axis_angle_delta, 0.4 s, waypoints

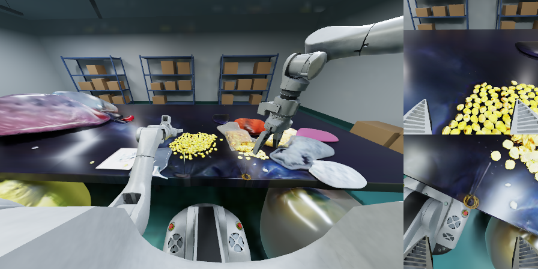R 188 -278 250, 8 3 -100, 39 -92 0, 119. L 521 230 188, 92 -1 -40, -1 -100 -1, 119. Base. Camera -244 24 566, 88 -1 -48, -1 -100 -1

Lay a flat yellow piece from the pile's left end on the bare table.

right position: 0.0 0.0 0.0; rotation: 0.48 0.69 0.54 0.1
left position: 0.0 0.0 0.0; rotation: 0.03 1.00 -0.08 0.1
base: 1.9 0.3 0.0
